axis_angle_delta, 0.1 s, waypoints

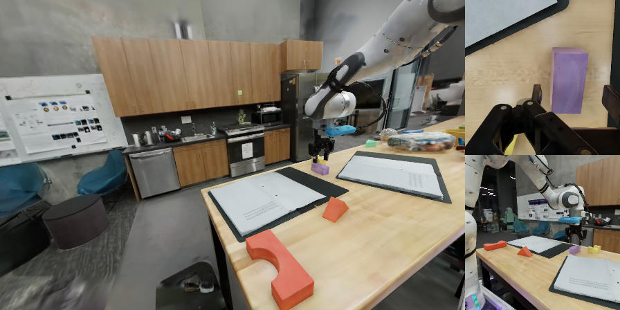R 542 -262 63, 0 0 -100, 25 97 0, 63. Camera 152 499 369, 81 -51 -30, -56 -82 -10

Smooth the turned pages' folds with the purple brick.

position: 0.0 0.1 -2.1; rotation: 0.18 -0.21 0.96 0.8; gripper: 6.3
